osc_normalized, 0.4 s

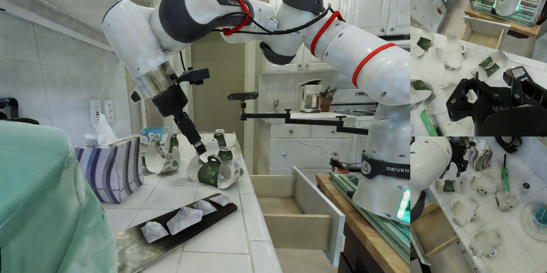R 501 52 315, -43 -25 -87, -35 93 -10, 73. Camera 428 550 450, 11 -97 -21, -99 -11 -2

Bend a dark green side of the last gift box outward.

[-0.045, 0.104, -0.006, -0.036, 0.136, 0.418, -0.64]
